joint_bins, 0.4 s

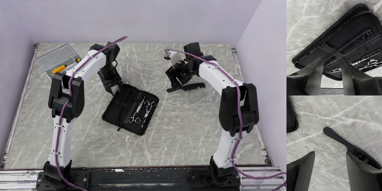R joints 13 109 83 -36 -17 -32, 421 -178 97, 37 38 -84, 74 -67 2, 54. L joints -21 129 110 -66 4 -45, 391 111 64, 5 -10 -99, 40 -91 11, 31. Camera -167 25 960, 51 -4 -86, -2 -100 4

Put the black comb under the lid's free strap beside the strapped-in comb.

105 155 167 81 102 42 158 124 122 119 144 123 180 87
